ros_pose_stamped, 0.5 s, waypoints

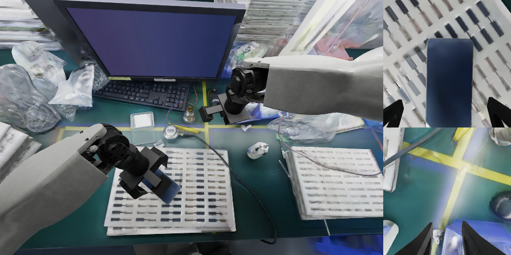R 434 -321 104, 0 0 -100, 100 -6 0, 32. L 335 -31 85, -35 -22 -91, -53 85 0, 89. Base. Camera 264 -92 597, 34 -19 -92, -36 -93 6
right_pose: {position: {x: 0.4342, y: -0.3207, z: 0.1037}, orientation: {x: 0.728, y: 0.685, z: 0.000, w: 0.002}}
right_gripper: {position: 0.0318}
left_pose: {position: {x: 0.3351, y: -0.0306, z: 0.0853}, orientation: {x: 0.268, y: -0.940, z: 0.058, w: 0.201}}
left_gripper: {position: 0.0893}
base: {forward: 0.0000, left: 0.0000, turn_left: 0.000}

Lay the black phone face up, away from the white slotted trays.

right_pose: {position: {x: 0.4340, y: -0.3209, z: 0.1034}, orientation: {x: 0.728, y: 0.686, z: 0.000, w: 0.001}}
right_gripper: {position: 0.0351}
left_pose: {position: {x: 0.3366, y: -0.0290, z: 0.0724}, orientation: {x: 0.269, y: -0.940, z: 0.055, w: 0.202}}
